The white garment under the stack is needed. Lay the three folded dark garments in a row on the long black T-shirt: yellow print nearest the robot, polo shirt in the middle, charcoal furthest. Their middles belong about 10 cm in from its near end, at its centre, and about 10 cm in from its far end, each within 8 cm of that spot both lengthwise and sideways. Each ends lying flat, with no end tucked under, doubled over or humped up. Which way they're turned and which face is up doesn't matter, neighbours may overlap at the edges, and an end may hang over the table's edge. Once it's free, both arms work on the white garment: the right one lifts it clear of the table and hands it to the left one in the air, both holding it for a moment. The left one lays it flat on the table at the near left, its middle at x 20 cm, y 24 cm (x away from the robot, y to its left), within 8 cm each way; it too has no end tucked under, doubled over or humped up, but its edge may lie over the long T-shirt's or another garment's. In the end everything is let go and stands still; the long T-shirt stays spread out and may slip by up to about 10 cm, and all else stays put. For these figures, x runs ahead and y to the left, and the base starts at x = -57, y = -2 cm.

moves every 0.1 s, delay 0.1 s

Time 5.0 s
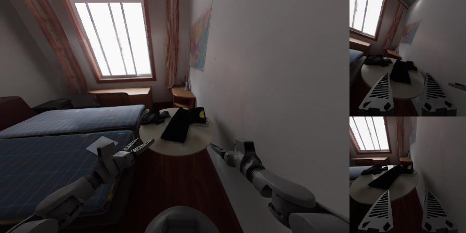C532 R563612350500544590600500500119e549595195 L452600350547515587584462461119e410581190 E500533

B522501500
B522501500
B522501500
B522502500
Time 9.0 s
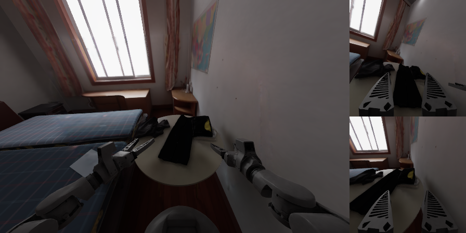C533 R569614356499545590600500501119e557596201 L458601355546515588584462462119e418582194 E500533

B522502500
B522502500
B522502500
B522502500
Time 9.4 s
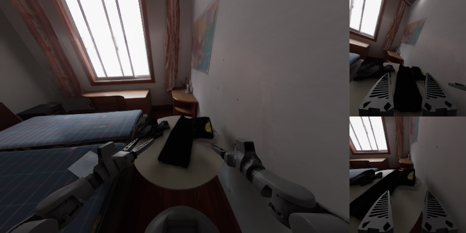C532 R567615351500545590600500500119e554597196 L456602351547515587584462461119e415583191 E500533

B522502500
B522502500
B522502500
B522502500
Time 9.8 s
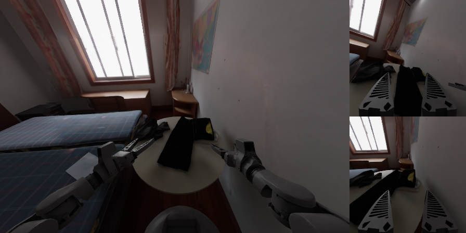C533 R565613349501545590600500499119e550595194 L454600350548515587584462460119e411581191 E500533

B522502500
B522502500
B522502500
B522502500
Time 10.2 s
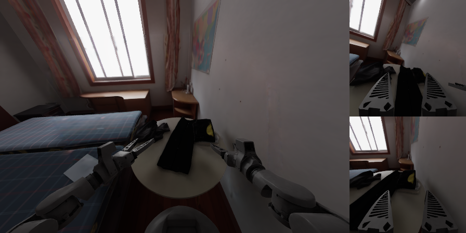C533 R567614349499545590600500501119e554596194 L456602348546515588584462462119e416583187 E500533

B522502500
B522502500
B522502500
B522501500
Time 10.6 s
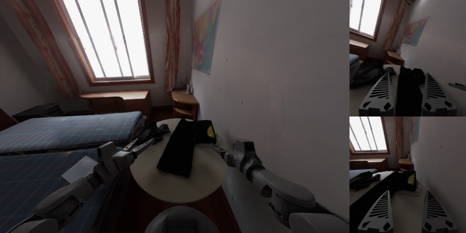C532 R567614352500545590600500500119e553596197 L456601352547515587584462461119e415583192 E500533

B522501500
B522501500
B522502500
B522502500
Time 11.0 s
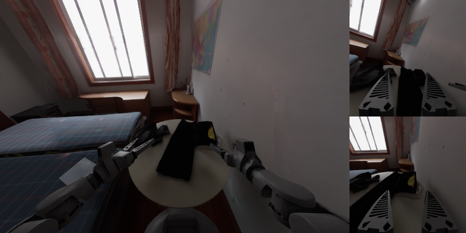C532 R568615349499545590600500501119e555597194 L457602349546515587584462462119e416583189 E500533

B522502500
B522502500
B522502500
B522502500
